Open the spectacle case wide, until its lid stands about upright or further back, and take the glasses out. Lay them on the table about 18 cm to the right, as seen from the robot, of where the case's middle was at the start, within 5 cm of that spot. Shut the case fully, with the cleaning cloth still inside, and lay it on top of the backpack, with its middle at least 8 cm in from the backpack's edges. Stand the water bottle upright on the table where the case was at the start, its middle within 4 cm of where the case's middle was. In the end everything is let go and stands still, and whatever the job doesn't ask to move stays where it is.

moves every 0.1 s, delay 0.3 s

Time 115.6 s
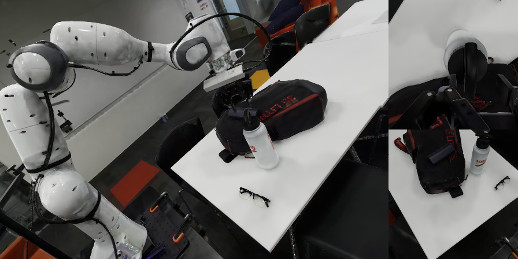C527 R500600426501600498404501527050e396489384

R506509502503499502500
R505504502503499502500
R505503502503499502460
R505503503503499502460
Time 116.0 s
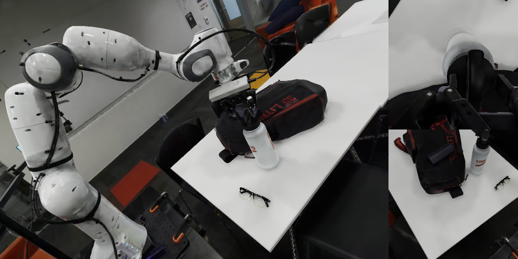C527 R500610425501600497403502526050e399492387

R505503502503499501460
R505503502501499501462
R504503502500499500472
R503502503500500500481
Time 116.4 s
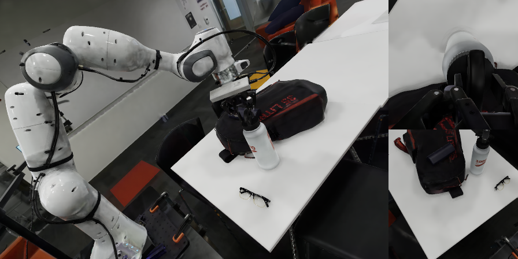C527 R500610426501600498403501526038e400492387

R500502503500500501482
R500502502500500501482
R500502502500500501482
R499502501
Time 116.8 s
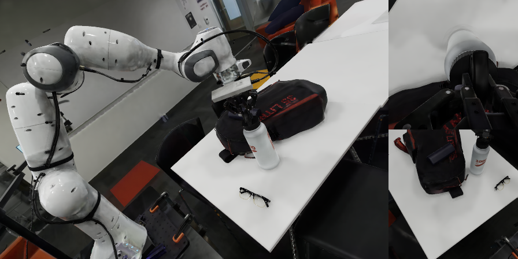C527 R501610426501600500403501525017e400492387

R499503501
R499503500
R499503500
R498503500
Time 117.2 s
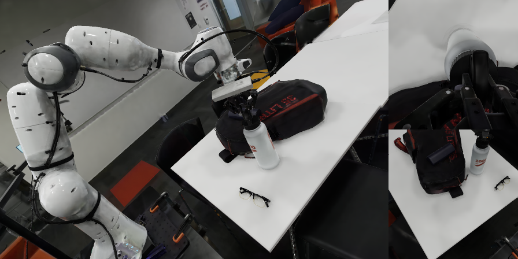C527 R502610426500600500403500525017e401493387

R498503500
R498503500
R498503499
R498503499
R498503499
R498503499
R498503499
R498487499
R497472499
R489458498
R482446497
R469447495
R456453492
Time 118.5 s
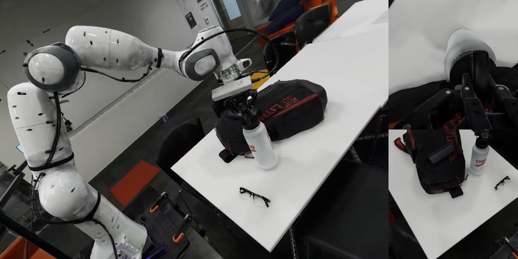C527 R501610426499600500403499525017e400492387

R446463489
R439472487
R437477486499502498490
R438479486500502497490
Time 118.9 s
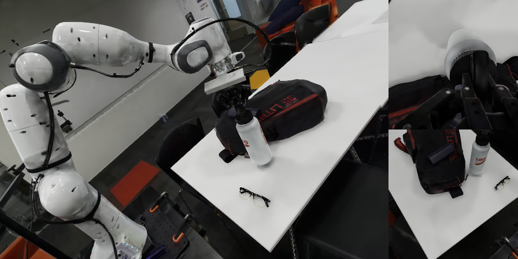C527 R496601428498600501403498524017e396488383

R440480487500502496490
R440480487501501495490
R441480488501501495490
R441480488502501495490
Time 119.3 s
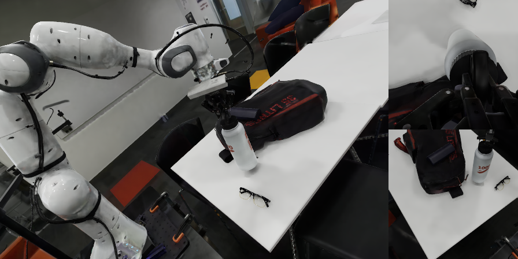C527 R481600426496600499403496524017e388482377

R441480488502502495490
R442481488502502495490
R443485489502501495490
R443489489502501495490
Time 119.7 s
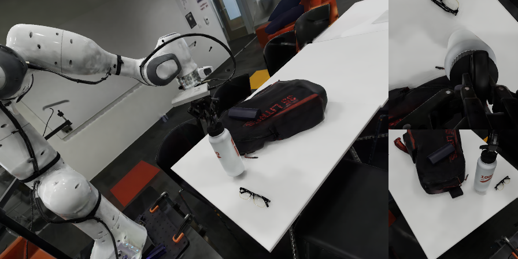C527 R466599425496600498403496524017e379478369

R458490491503501495490
R470499492503501495490
R481506493502501495490
R488505494502501495490
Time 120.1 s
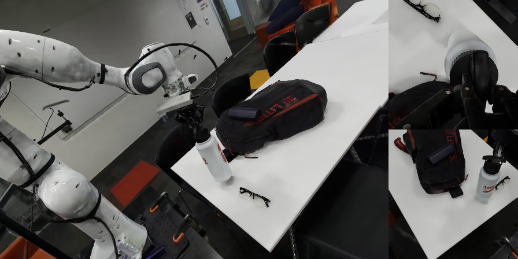C527 R451599423496600497403496524017e372476361

R492507496501501495490
R495507498501501495490
R497508499501501495490
R498505499501501496490
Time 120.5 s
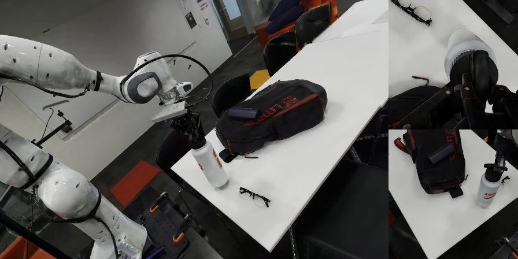C527 R446603422496600499403496524017e369475359

R498504500501501496490
R499501500501501496490
R499500500501501496490
R498500500502501496490
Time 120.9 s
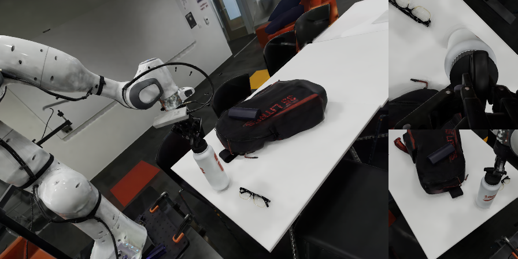C527 R445608421497600498403497524017e371475360

R498500501502501496490
R497501500502501497490
R497501499501501497490
R496501499501501497490
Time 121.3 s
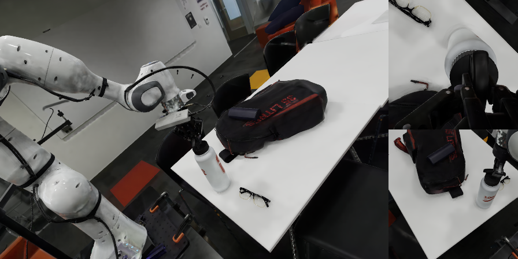C527 R445610421497600498403498524017e372476362

R496501499501501497490
R496501499501501497490
R496501499501501497490
R496501499501501497490
R495501498
R495501497
R495501496
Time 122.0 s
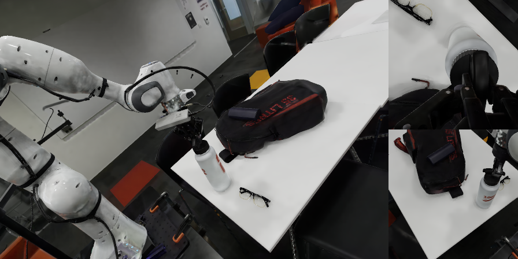C527 R446610422498600499403499524017e372476362

R495501495
R496501495
R496501495
R496501495500501499527
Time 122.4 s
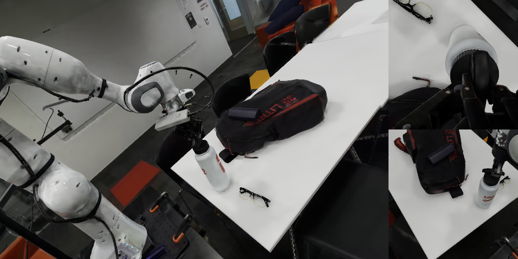C527 R446610423499600500403499525017e371476361

R496501495500500499527
R496501495500500499527
R496500496500500499519
R498498497500500499511
R498497498
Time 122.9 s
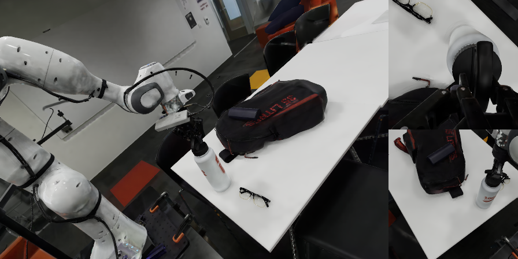C527 R445610422500600500403500525029e371476361

R498496499
R498496500
R499497500
hold
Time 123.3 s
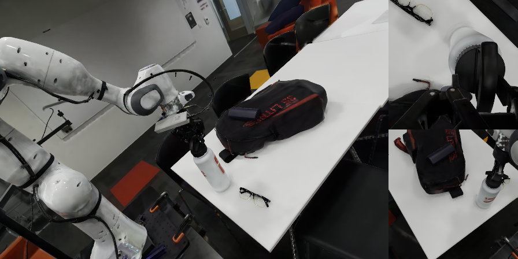C527 R445611421500600500403500525045e371475361

hold
hold
hold
R500481499499500501538
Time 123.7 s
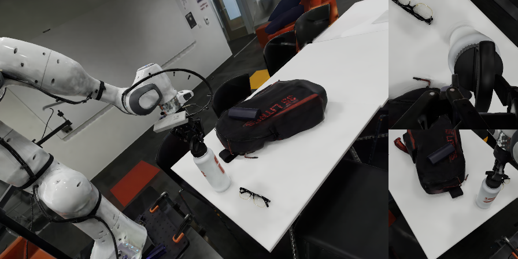C527 R445610422501600500403501525045e371475360

R500461499499500501538
R500440500499500501535
R501426502500500500526
R501432502500500500517
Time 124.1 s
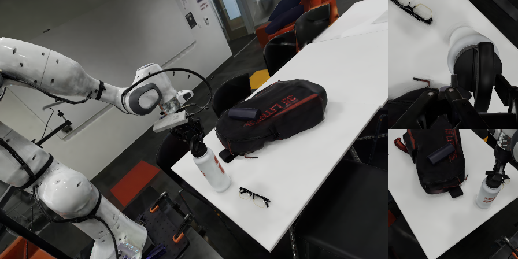C527 R444609421500600500403500525052e369475358

R500444502500500500508
R500466501
R501484501
R501495502
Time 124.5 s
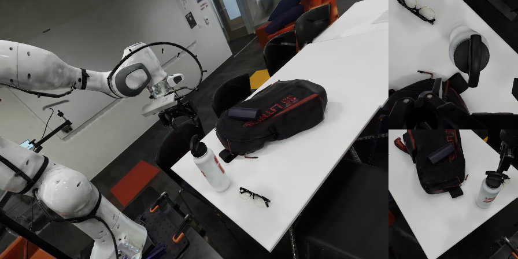C527 R445590421500600500403500525083e363475349

R502499503
R502499503
R502499503
R503499503
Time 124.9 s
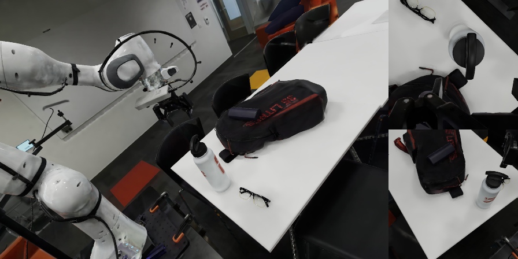C527 R444584421500600501403500525082e360475345

R504500502
R505501500
R504502499
R502501499
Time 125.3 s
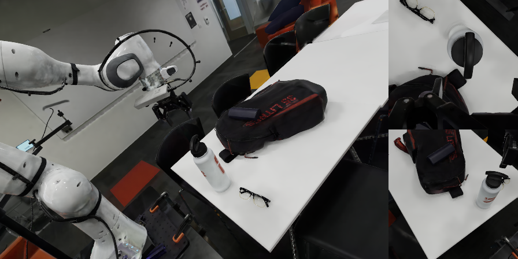C527 R444583421500600500403500525082e360475346

hold
hold
hold
hold
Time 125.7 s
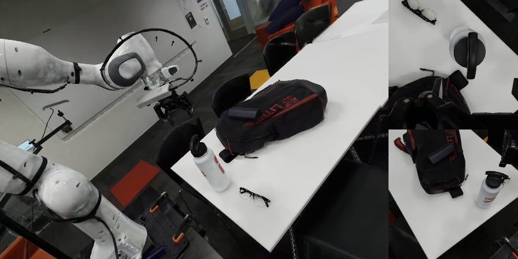C527 R445584421500600499403500525082e361475347

hold
hold
hold
hold
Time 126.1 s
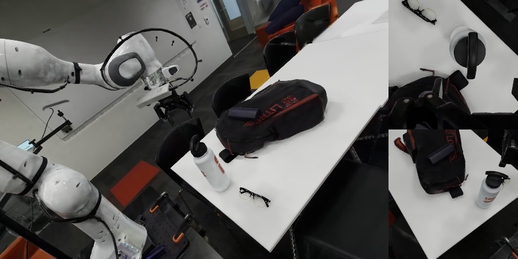C527 R445584421500600499403500525082e361475348

hold
hold
hold
hold
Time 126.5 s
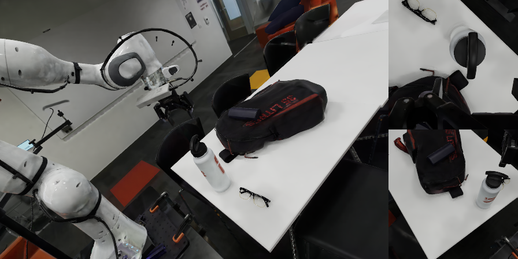C527 R445584421500600499403500525082e361475348

hold
hold
hold
hold
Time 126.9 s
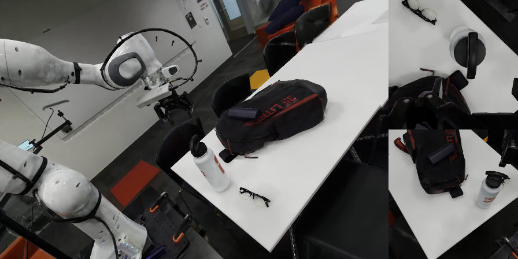C527 R445584421500600499403500525082e361475348

done
